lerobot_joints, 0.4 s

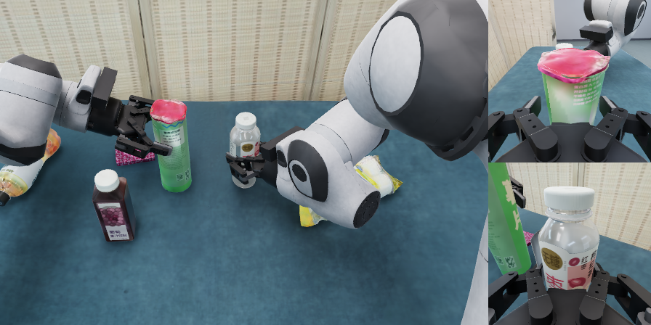R joints -6 33 13 -125 142 133 144, 635 -76 83, 75 57 -34, 60 -80 0, 55. L joints 15 41 -13 -99 -64 107 92, 626 71 142, -5 -93 -35, -100 5 1, 82. Camera -39 -33 765, 68 -5 -73, -4 -100 3
{"right_j1.pos": -5.6, "right_j2.pos": 32.5, "right_j3.pos": 13.4, "right_j4.pos": -124.9, "right_j5.pos": 142.4, "right_j6.pos": 133.4, "right_j7.pos": 143.9, "right_grip.pos": 65, "left_j1.pos": 14.8, "left_j2.pos": 41.4, "left_j3.pos": -13.3, "left_j4.pos": -99.4, "left_j5.pos": -64.5, "left_j6.pos": 107.3, "left_j7.pos": 91.6, "left_grip.pos": 96}

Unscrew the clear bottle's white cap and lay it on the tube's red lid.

{"right_j1.pos": -5.6, "right_j2.pos": 32.5, "right_j3.pos": 13.4, "right_j4.pos": -124.9, "right_j5.pos": 142.4, "right_j6.pos": 133.4, "right_j7.pos": 143.9, "right_grip.pos": 18, "left_j1.pos": 15.4, "left_j2.pos": 40.7, "left_j3.pos": -12.7, "left_j4.pos": -99.4, "left_j5.pos": -63.8, "left_j6.pos": 106.0, "left_j7.pos": 91.3, "left_grip.pos": 99}
